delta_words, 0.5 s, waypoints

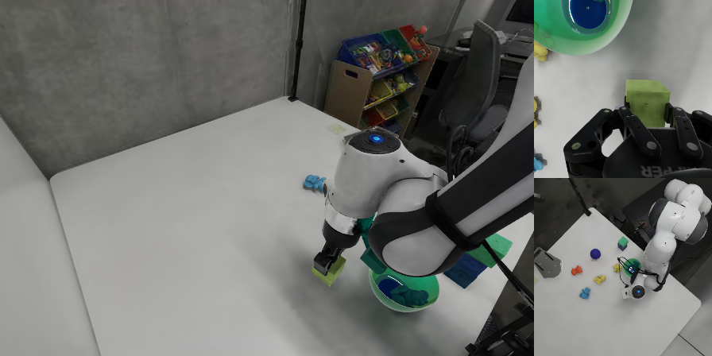R 155 548 326, -1 100 1, -67 0 -74, 48. Camera 641, 1 66 75, 100 -2 0

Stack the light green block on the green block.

R right 107 up 88 cw 3 tipright 1 close 40
